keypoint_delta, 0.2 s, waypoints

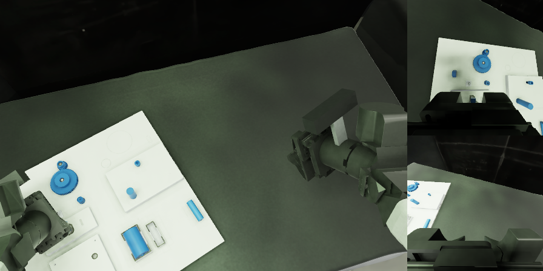R 195 620 258, -47 64 61, 80 0 60, 48. L -292 708 123, -13 87 47, 82 -17 54, 10. Camera 754, 0 90 43, 100 0 0

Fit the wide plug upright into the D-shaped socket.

R500500500504501502496501497 L498509502491505488507501498
